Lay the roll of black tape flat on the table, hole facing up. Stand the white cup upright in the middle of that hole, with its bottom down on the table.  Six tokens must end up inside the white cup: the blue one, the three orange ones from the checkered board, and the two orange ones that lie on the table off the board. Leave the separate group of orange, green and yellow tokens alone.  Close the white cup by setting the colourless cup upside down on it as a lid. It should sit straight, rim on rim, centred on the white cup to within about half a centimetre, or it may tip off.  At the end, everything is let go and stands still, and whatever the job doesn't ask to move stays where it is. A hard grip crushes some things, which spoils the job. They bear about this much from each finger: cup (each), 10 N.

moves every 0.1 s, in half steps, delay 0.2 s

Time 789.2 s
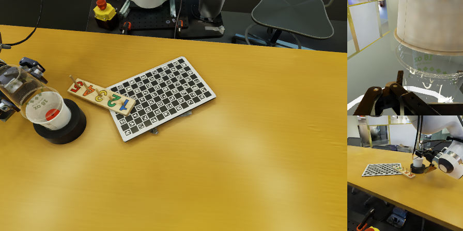C563 R425592304585477453548499587072e425535409

R503496497
R503494497
R501496499
hold
hold
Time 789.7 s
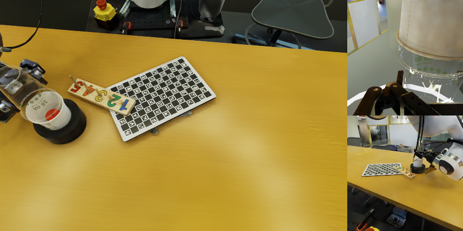C563 R425592304585476453548501588072e424537409

hold
R501502501
R501504501
R501510501
R503516503
R502522504
R502526504
R502524504
R502520504
R500514503
R500510503
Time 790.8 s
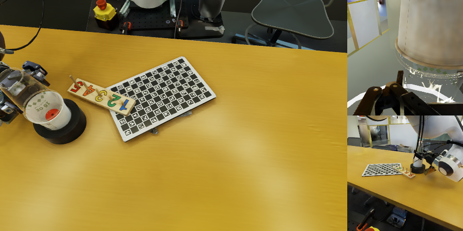C563 R425594304585475453548499588072e424538409

R500508503
R500508503
R500508503
R500508503
R499508501
R499506501
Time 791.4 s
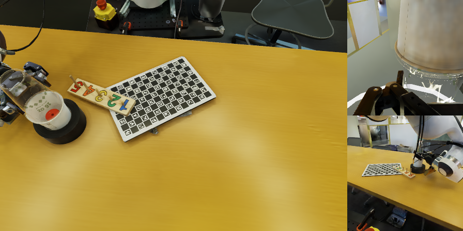C563 R425595304585475453548499588072e424539408

hold
hold
hold
hold
R500500500501500501512
R500500500501500501513
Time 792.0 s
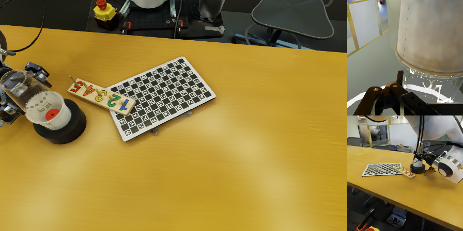C563 R425596304585475453549500587072e424539408

R500500500501500501509
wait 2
R504500498
R504500498
R504500498
R504500498
hold
R499500501
R493498504
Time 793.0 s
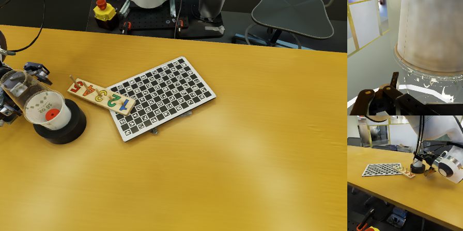C563 R425596305585476453549500587084e424539409

R479498511
R467496518
R447492527
R433488536
R420482545
R413478553
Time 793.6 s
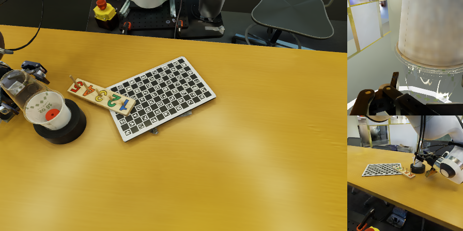C563 R420596307584478451550500587084e422539410

R424480547498494496500
R441484538498494496500
R465492522500492494500
R485498513500492494500
R496502507500492494500
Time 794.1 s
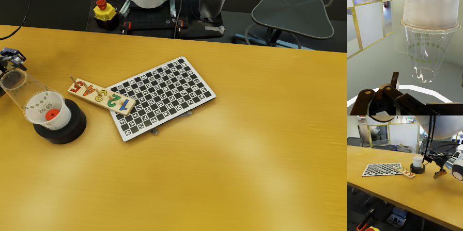C563 R407593314584478450551501586084e418539414

R497502506500492494500
R497500506500494494500
R497500506500494494500
R495500506500494494500
R493500504
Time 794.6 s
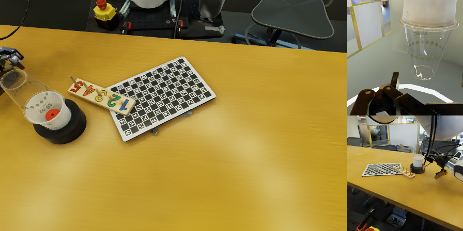C563 R407593314585478452550501587084e417541414

R494500503
R493498502
R497496500
R499494499
R501496499
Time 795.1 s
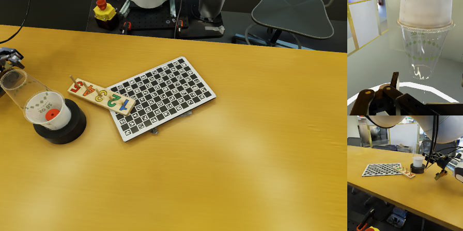C563 R406594315585476454548500588084e416543414

R501496499
R501496499
R501496499
hold
hold
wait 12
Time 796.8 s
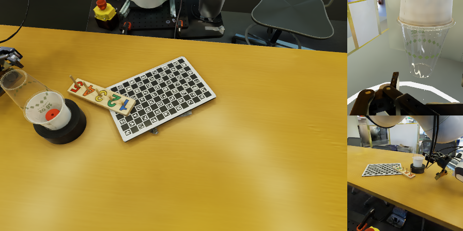C563 R406593315585476454548500588084e416543414

done
